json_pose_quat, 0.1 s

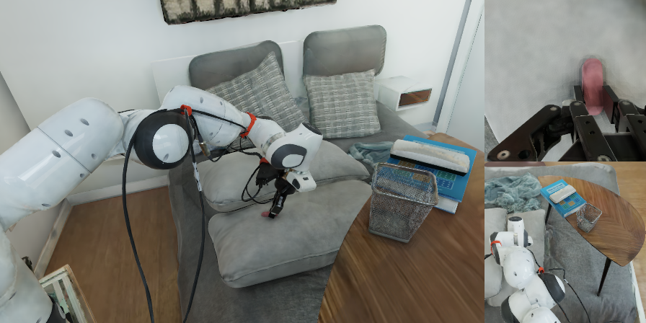R 699 45 -300, -24 25 -94, 80 60 -4, 25. Camera 134 -515 391, 53 67 -51, 76 -65 -7
{"arm": {"position": [0.699, 0.045, -0.300], "rotation": [0.165, -0.444, -0.879, -0.060], "gripper": 0.025}}

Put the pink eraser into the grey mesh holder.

{"arm": {"position": [0.701, 0.045, -0.301], "rotation": [0.165, -0.442, -0.880, -0.062], "gripper": 0.000}}
